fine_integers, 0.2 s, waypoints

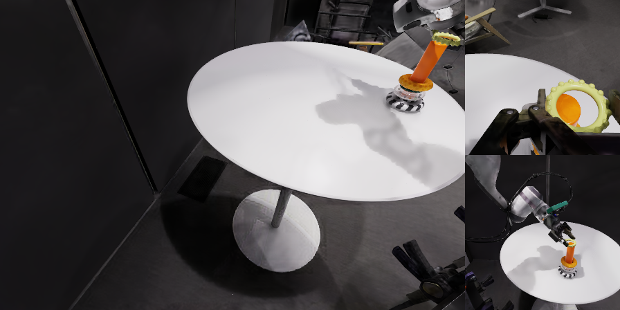R 601 -243 213, 8 -84 -54, -100 -10 0, 65. Camera 285 530 415, 62 -30 -73, -43 -90 1
60081,-24294,21292,17083,-15467,9298,6504

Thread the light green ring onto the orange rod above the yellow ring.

61404,-24746,21808,17301,-15177,9470,4345
